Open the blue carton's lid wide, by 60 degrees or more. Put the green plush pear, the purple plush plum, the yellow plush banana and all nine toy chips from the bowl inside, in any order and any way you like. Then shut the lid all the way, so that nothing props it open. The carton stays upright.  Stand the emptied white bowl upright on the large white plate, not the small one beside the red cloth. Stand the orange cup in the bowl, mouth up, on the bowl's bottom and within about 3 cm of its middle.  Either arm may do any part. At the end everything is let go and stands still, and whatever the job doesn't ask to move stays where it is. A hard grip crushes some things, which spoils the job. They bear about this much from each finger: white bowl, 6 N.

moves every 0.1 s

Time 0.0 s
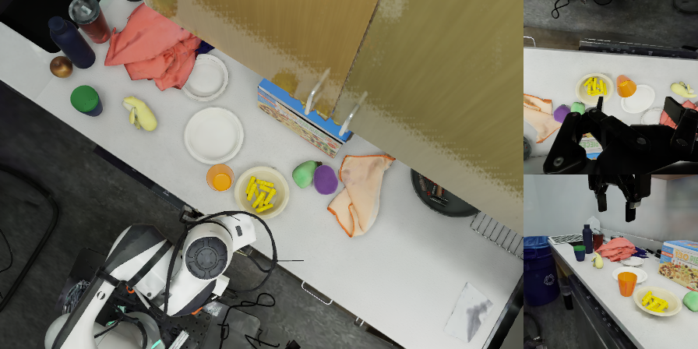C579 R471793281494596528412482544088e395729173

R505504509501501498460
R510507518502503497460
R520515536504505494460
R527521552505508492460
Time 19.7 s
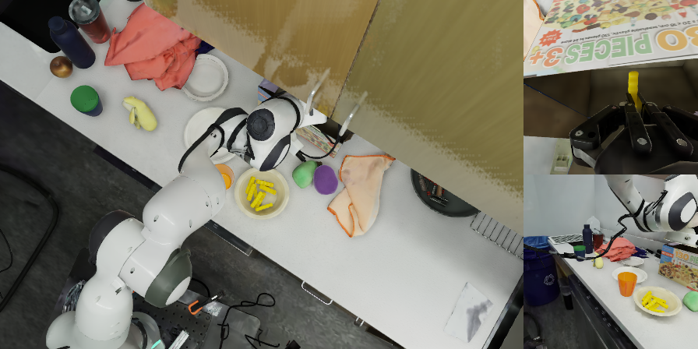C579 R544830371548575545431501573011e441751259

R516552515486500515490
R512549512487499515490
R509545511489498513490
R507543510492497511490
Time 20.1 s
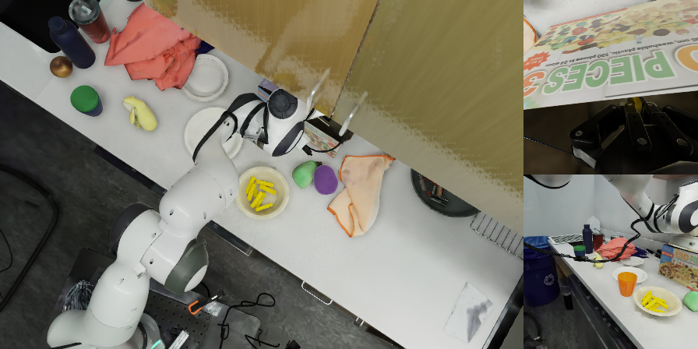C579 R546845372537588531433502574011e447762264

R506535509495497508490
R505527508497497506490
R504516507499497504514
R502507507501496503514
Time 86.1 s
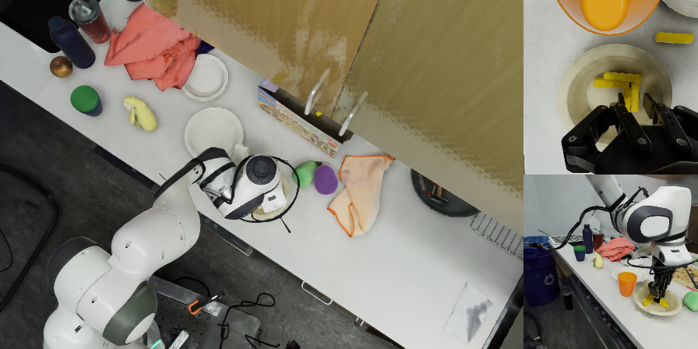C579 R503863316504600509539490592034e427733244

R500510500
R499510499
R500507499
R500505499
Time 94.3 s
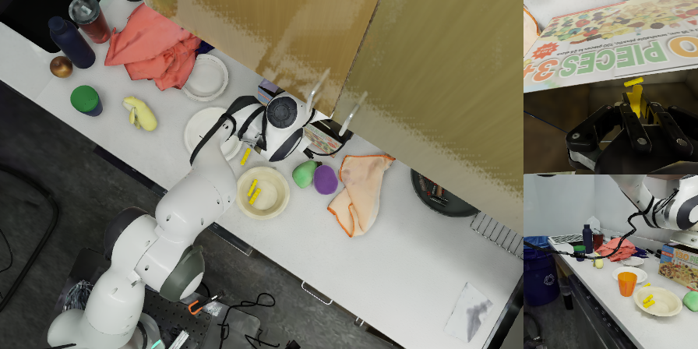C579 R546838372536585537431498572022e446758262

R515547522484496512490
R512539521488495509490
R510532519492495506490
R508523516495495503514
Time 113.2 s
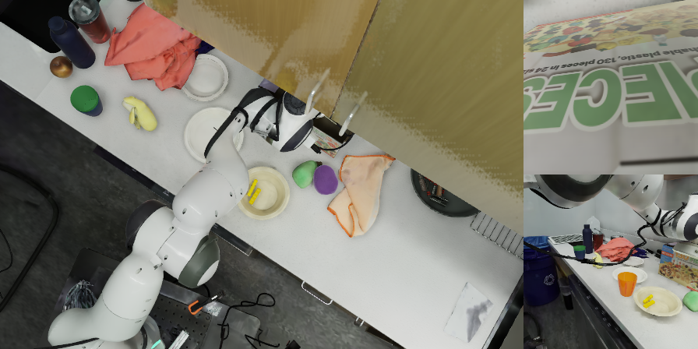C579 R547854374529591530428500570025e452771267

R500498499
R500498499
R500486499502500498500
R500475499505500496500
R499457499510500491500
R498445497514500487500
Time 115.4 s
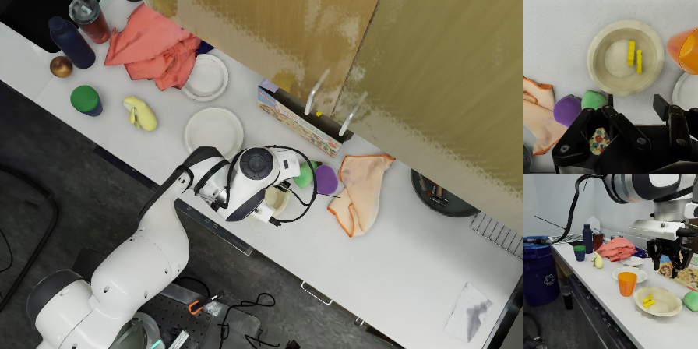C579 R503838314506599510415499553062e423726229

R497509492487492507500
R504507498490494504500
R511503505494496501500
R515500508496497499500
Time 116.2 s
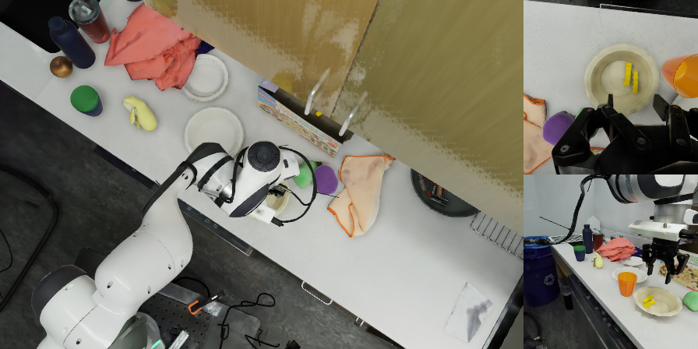C579 R499841310498600501412498548062e425727231

R515496511
R512497509
R508497506
R503498503
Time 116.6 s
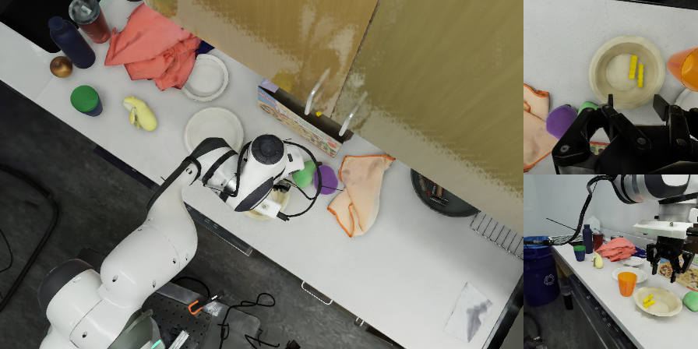C579 R503840313500600499412500547062e427728233

R500498501
R498498500
R498499499
R498499498
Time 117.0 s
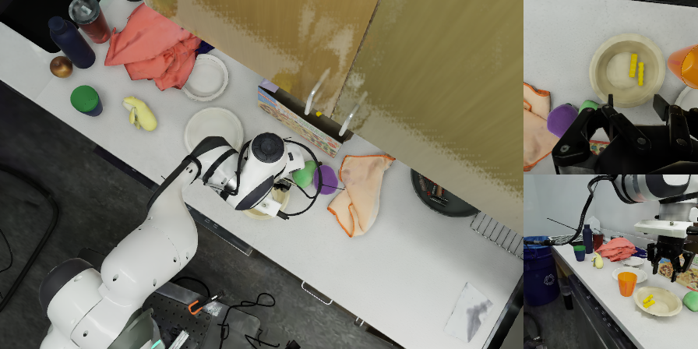C579 R503840313500600499412500548062e427728233

R498499498
R498499498
R498499498
R498499498
R498499498
R498499498
R497509500502499502480
R495518503503499504480
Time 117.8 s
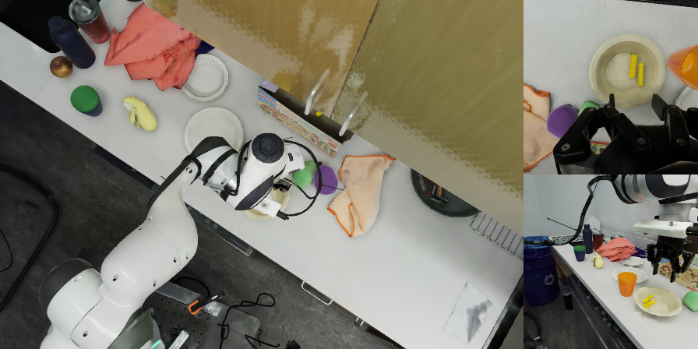C579 R503841313499600499412500548054e427728234

R488534501504499507484
R482546501507498510493
R485552502507497509500
R489552502507497506500
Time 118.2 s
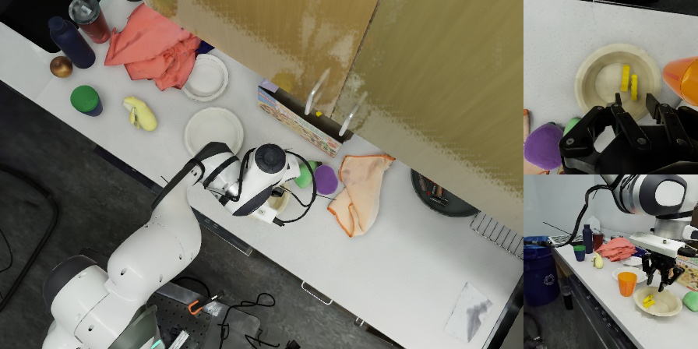C579 R497851311491600501413492548042e428729235

R493543501505498503500
R494535500505499502500
R497522502505499501500
R500513504505499500500
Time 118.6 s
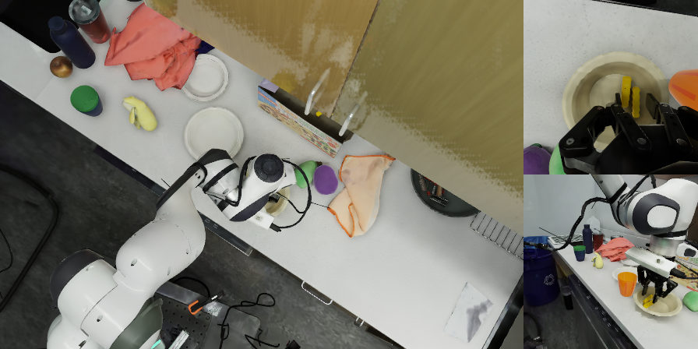C579 R494861309489599502413490547042e430731237

R503507506505499500500
R503504507504499500500
R503504507504499500500
R503504507504499500500
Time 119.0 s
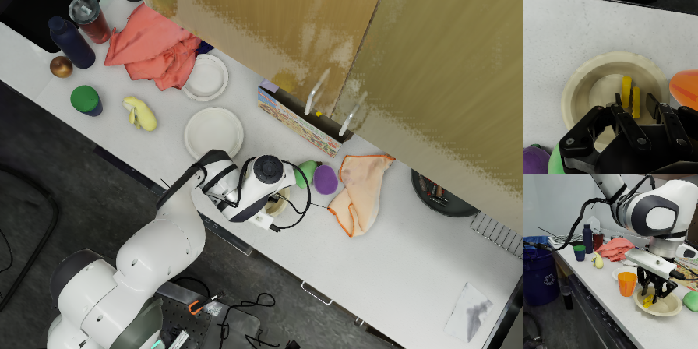C579 R494861309489599503412489547042e430731237

R503504505504499500500
R502504503
R502503501
R501502501
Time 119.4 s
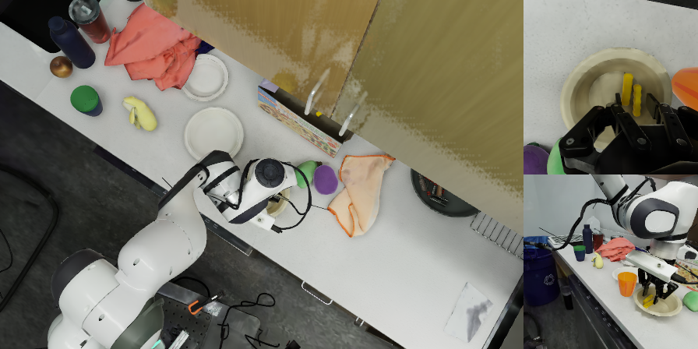C579 R495862310489599506412488546042e431731238

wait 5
R501502502
R502504503
R502507503
R502509503
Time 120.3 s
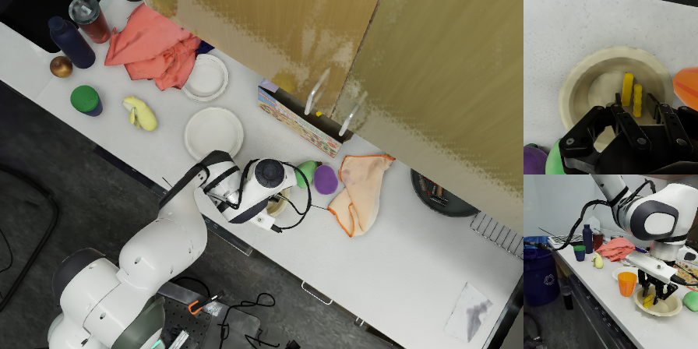C579 R495863311489599506412488546042e431731238

R501509501
R500509500
R500506500
R500503500
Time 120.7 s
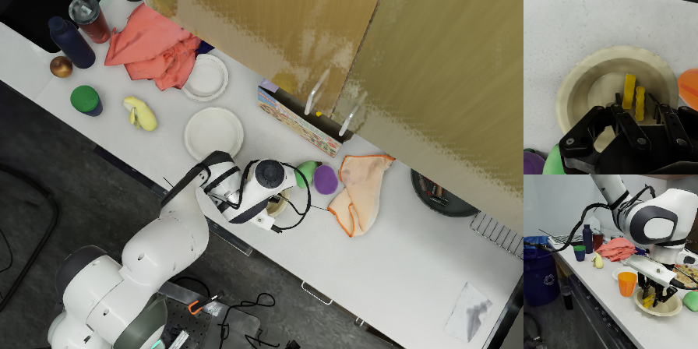C579 R495865311489599506412488546042e432732239

R501502499499500498500
R502501498498500497500
R503502497497500495500
R504503495495500493500
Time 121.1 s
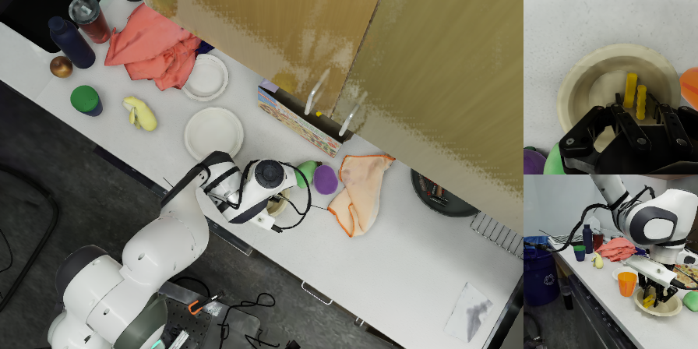C579 R496865311491599506412489546042e432732239

R505503494494500492500
R505503493493501491500
R504502493495501492500
R503501494496502494500
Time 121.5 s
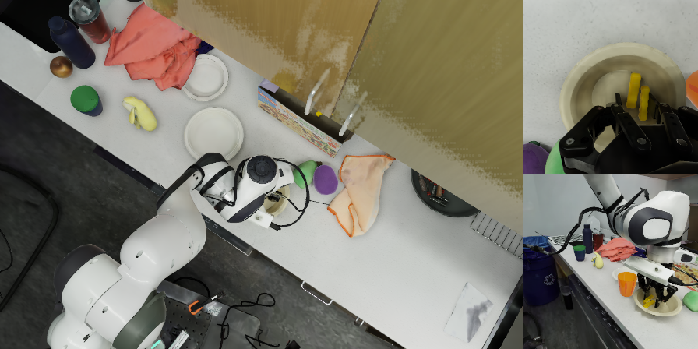C579 R497866310497600503411496545042e431732240

R502500494497502496460
R502499494497502497460
R501499494497501497461
R497499496497501498471
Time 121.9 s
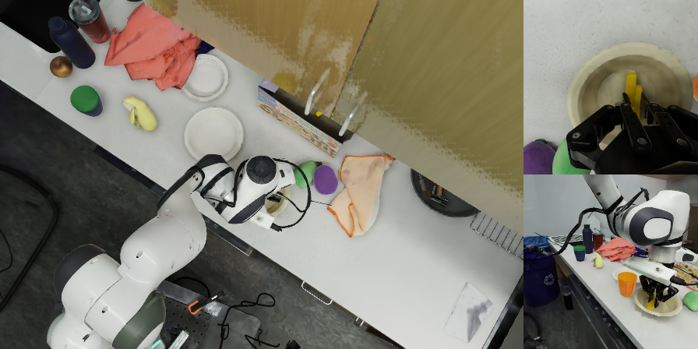C579 R498866310499600502411498546020e431732240

R493490496498501499480
R492481493498501499481
R494465493499501500481
R498451492
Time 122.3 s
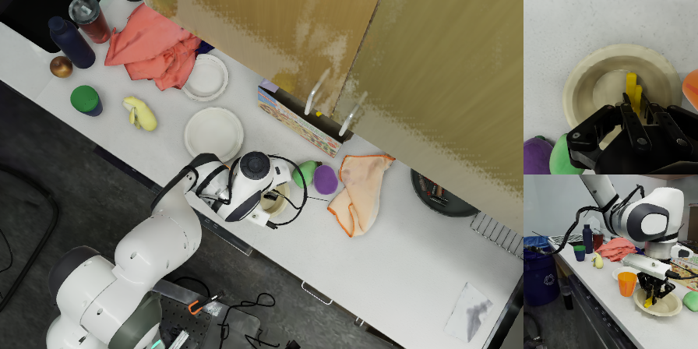C579 R496863310500600501411500546020e429731238

R501442493
R504439494
R504449495
R505461496
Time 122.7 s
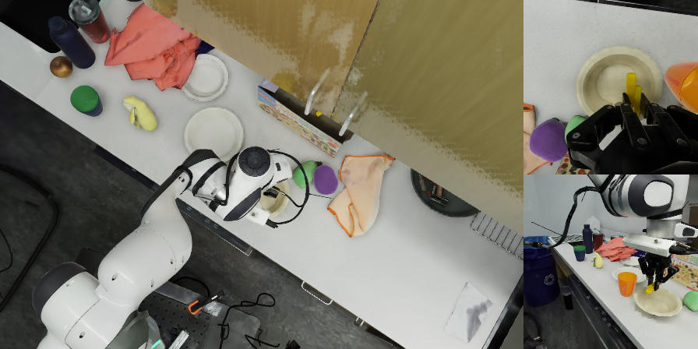C579 R496848310500600502411499546020e425727232

R504477496
R504487496
R504492496
R504493496
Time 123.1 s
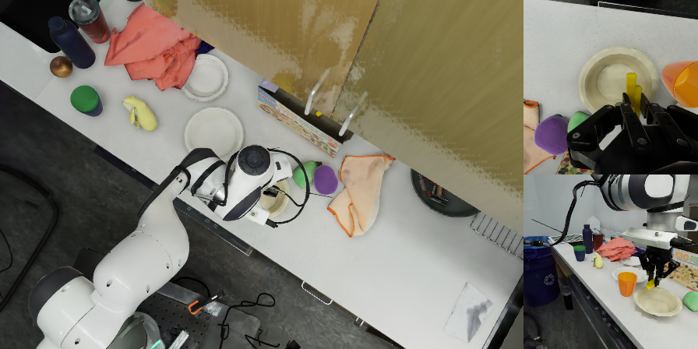C579 R496845310500600501411499546020e424726230

R505493497
R505494498
R503495499
R502498500
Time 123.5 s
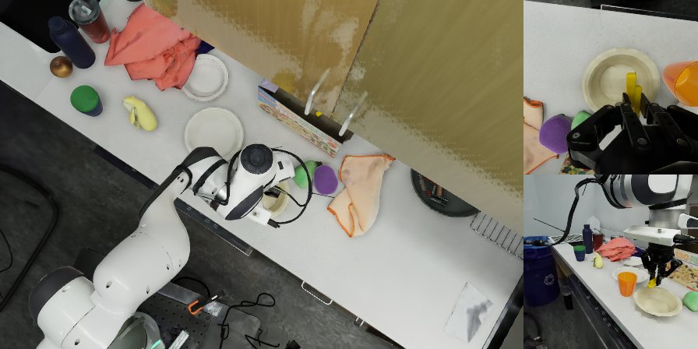C579 R497843309500600500412500547020e424726230

hold
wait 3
R504493506503501498490
R509486512506502496490
R518470524512505491490
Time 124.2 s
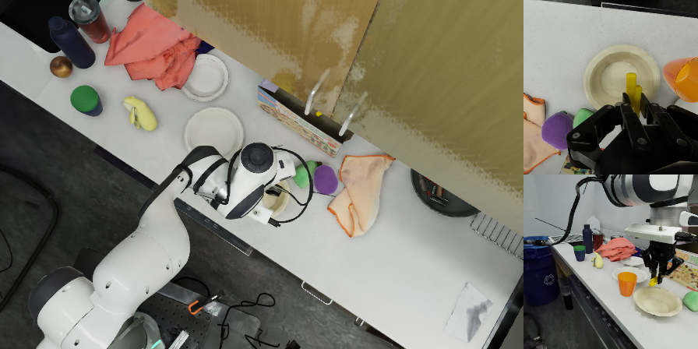C579 R499841311502600502412500548020e423726230

R525457534517507488490
R529448540521508485490
R530445542523509484490
R531447542524510484490
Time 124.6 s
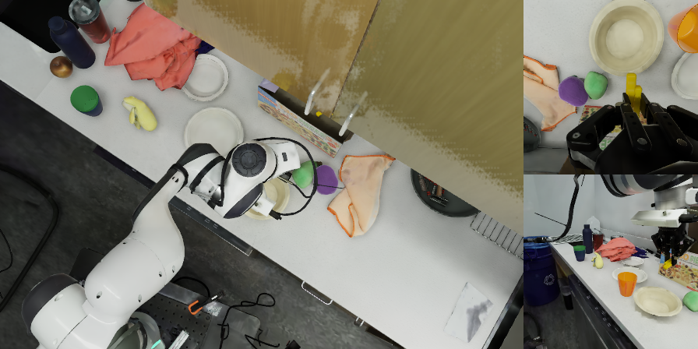C579 R508827323517596521417503555020e422725227

R531452542524510484490
R532460542524510484490
R532467542523509484490
R534485544522509485490
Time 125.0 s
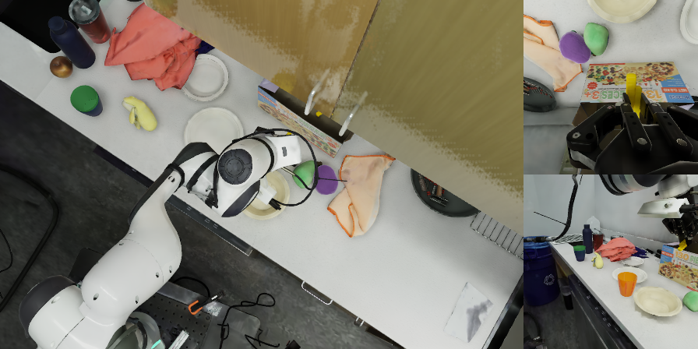C579 R518812336536584540423502564020e422725228

R537502547521509485490
R545514556517506488490
R552519566513504490490
R559517574509502492490
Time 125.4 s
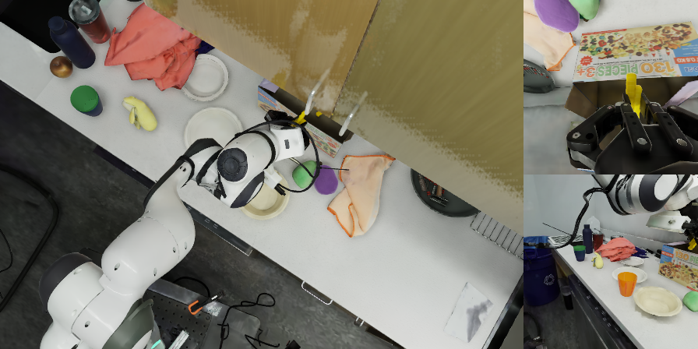C579 R528814350548573550427501569020e428731238

R563514580508502494490
R557526572504501498490
R551539562501501502490
R539554544494501508490
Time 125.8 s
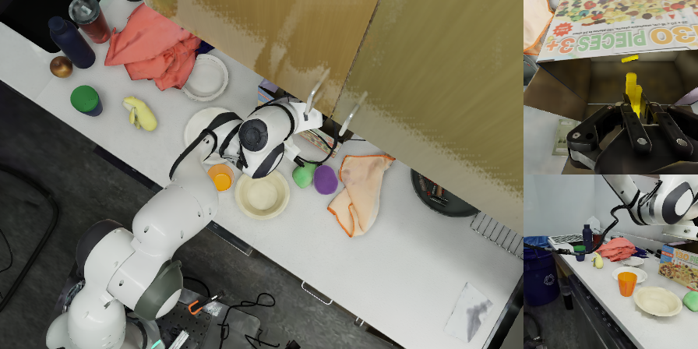C579 R541822368549572550428502569020e438744254

R530561531489501513490
R523559522486501516490
R519555518485501518490
R517548518487500517490
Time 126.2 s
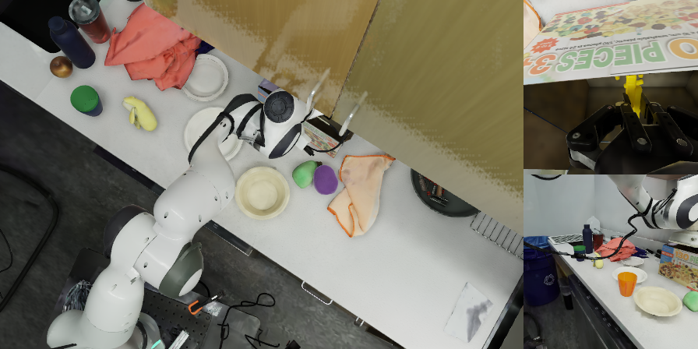C579 R545839372538586534429503570020e446759263

R516544519489500515490
R515536518494499512490
R514529517497499509490
R512520514500499506514
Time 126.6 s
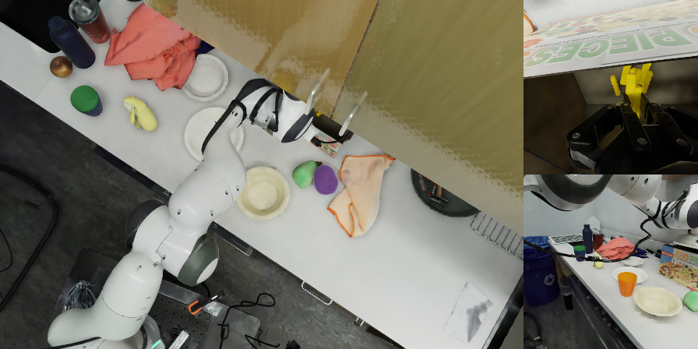C579 R547848375529593523429504570020e452774268

R509512511502499504514
R507507509504499504514
R504505506504499504506
R503505504504499504500
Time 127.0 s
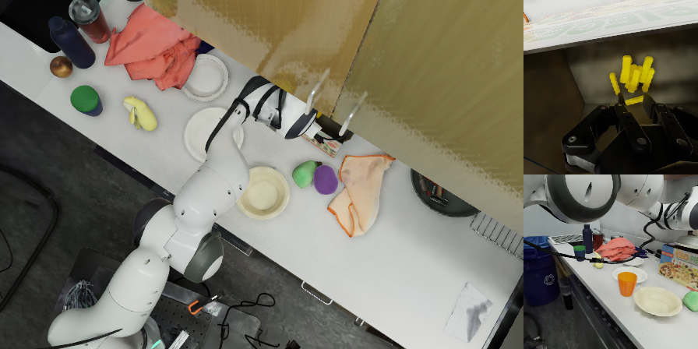C579 R549849377528593523429504571034e454780269

R502506502503499504500
R502506501502498503500
R502505501
R501502501
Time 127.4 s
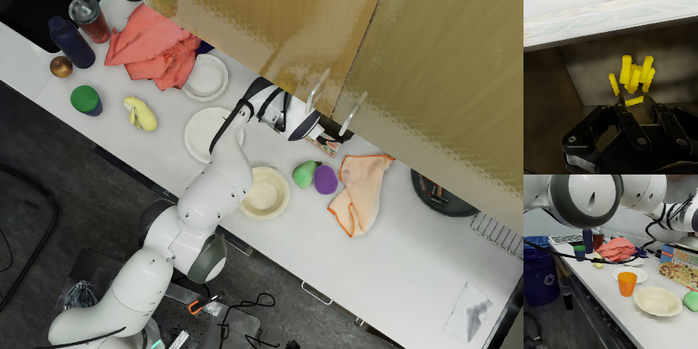C579 R550850377525593526429500570034e455783269

hold
R498499501
R498499500
hold
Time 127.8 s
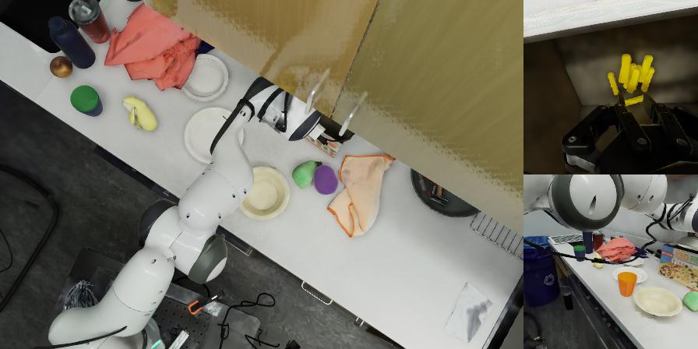C579 R549850377525593526428500569034e455783269

hold
hold
hold
hold
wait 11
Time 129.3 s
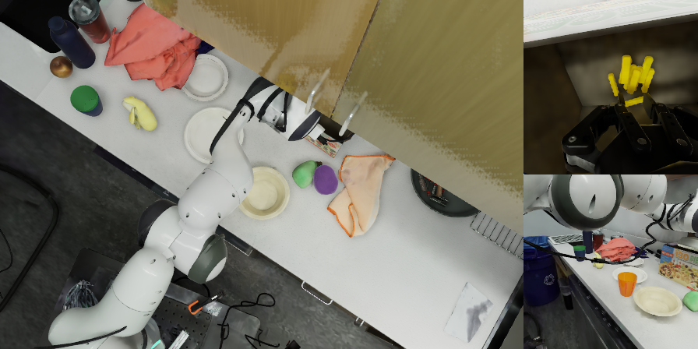C579 R549851377525593526428500569034e455783269

hold
hold
hold
hold
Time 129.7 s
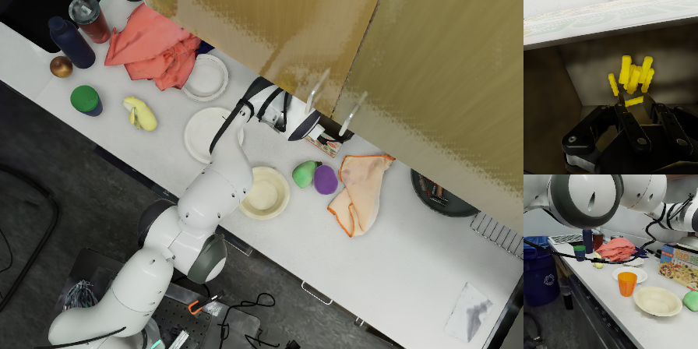C579 R549850377525593526428500569034e455782269

hold
R499492499503501497500
R498483497506501494500
R495467493512500489500
R490455488516500486500
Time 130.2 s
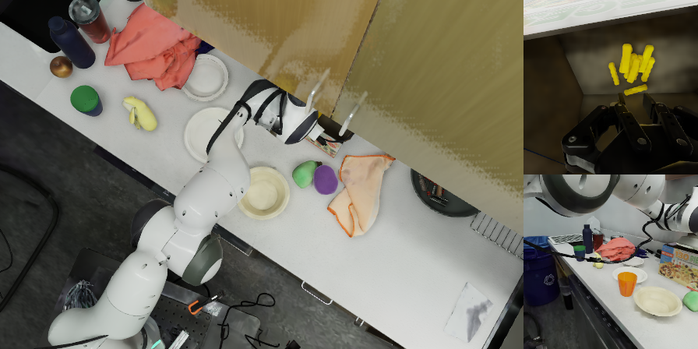C579 R552843379534588535428500569034e452774267

R485448481518500483500
R476458471517500484500
R461480449510500490500
R451498434504500496500
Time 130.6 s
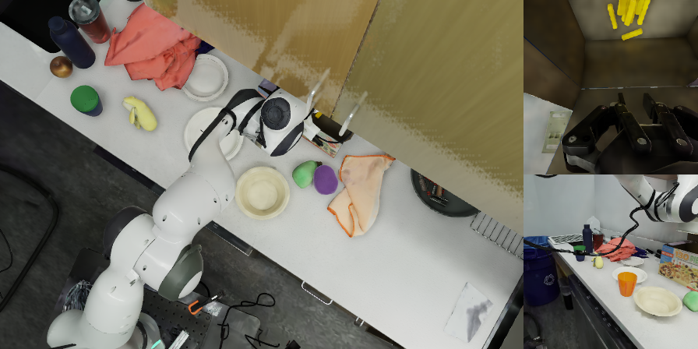C579 R551815379551567554428499570034e444753260

R440516418497500502500
R432523410493500505500
R430530405490501510500
R431531406489502513500
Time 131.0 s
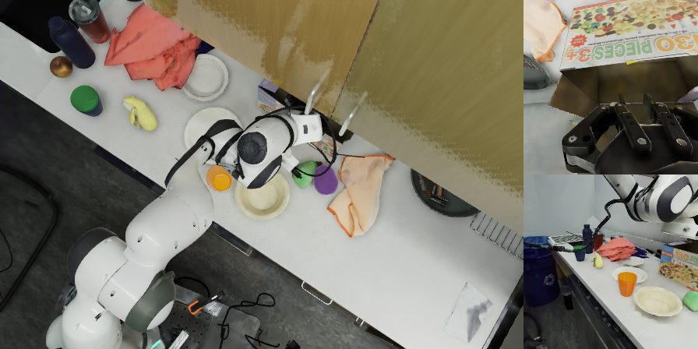C579 R537819356549572549430498572034e433737247

R447528416490506516540
R462523427490509519540
R479521441490513522540
R491521453491515523540
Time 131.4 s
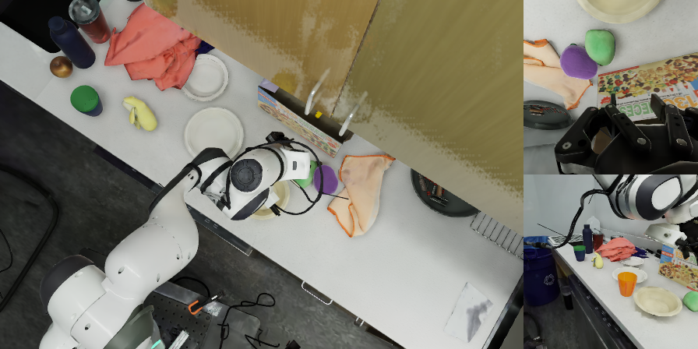C579 R525829331536586535439494579060e427728235

R500521464492516522533
R506522470493516521524
R509518479494514518515
R512514487495512516506
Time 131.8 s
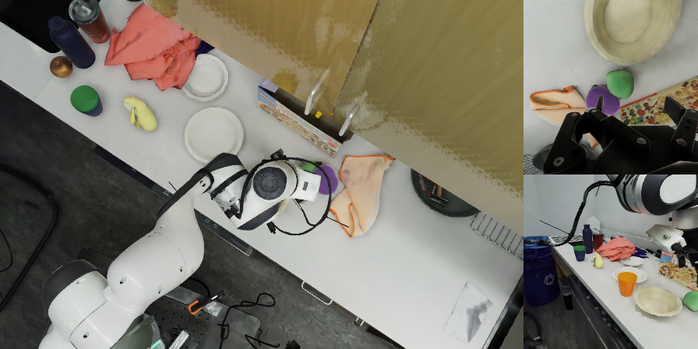C579 R523837316520595523453488588088e427728232

R514509498496509511500
R515506505498507507500
R514503512499504504500
R513500515500503502500
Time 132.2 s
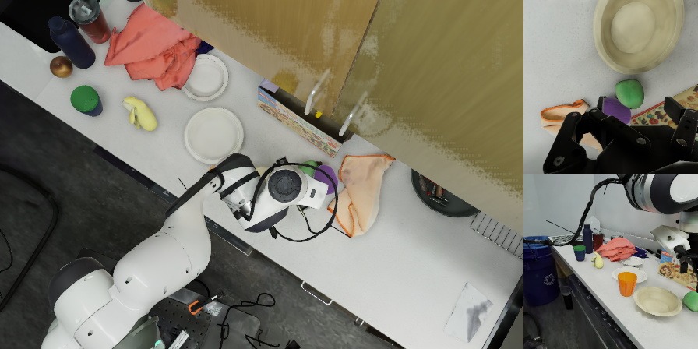C579 R523840312513597520460487591088e429729233

R513498516
R513496516
R513496516
R513496516
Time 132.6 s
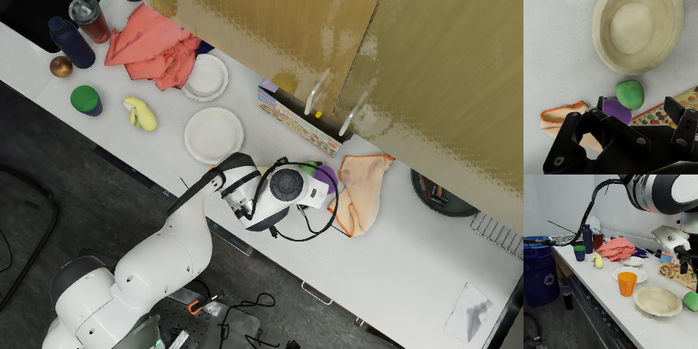C579 R523841312512597519461487591088e430729234

R513495516
R512494514
R509494511
R505494506
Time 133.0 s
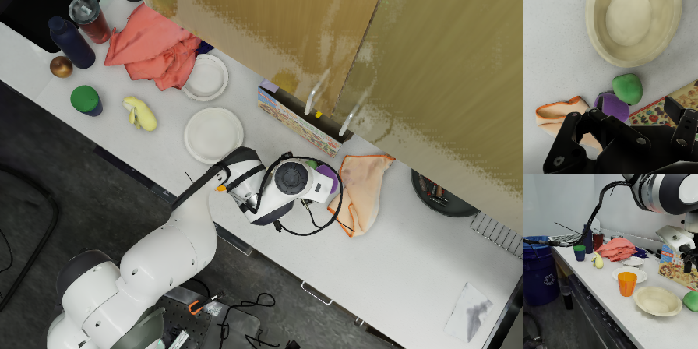C579 R526841316513597519461487591088e432731236

R501495502
R499497500
R498498498
R497499498
R497499498
R497499498
R497499498
R498499498
R498499498
R498499498
R498499498
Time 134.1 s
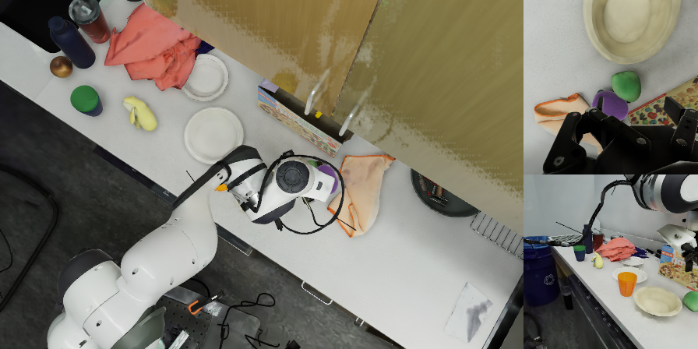C579 R527840316513597520461487591088e432731237

R503506503497501502493
R508513509493502504493
R513524515488504507500
R519535520484505509500
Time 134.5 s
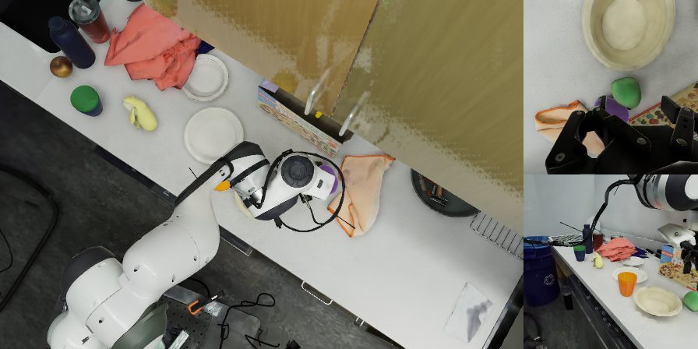C579 R525842317506599515465488593081e434733239

R523544520484504507500
R525549519485503505500
R522550513489502502500
R519547507492501500500
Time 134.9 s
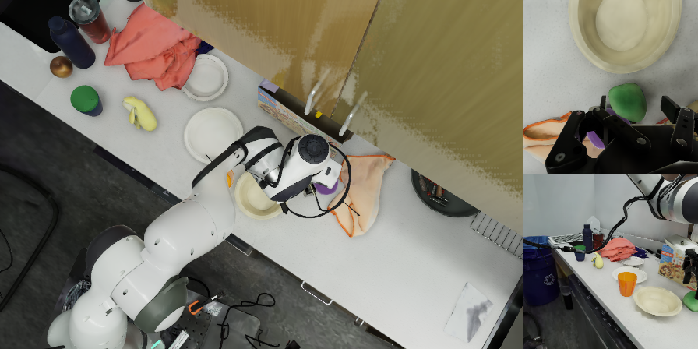C579 R527854320498600504468496595081e441742249

R513537501495500498500
R508527498497500498500
R508515500498500497500
R509509502499500496500
